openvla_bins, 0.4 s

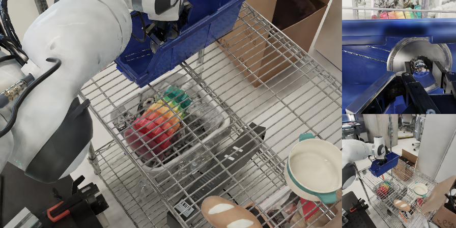R -3 -186 1117, 3 48 88, 76 -58 28, 36. Camera 892, 0 -53 -85

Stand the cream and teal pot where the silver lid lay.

132 98 70 127 127 128 105
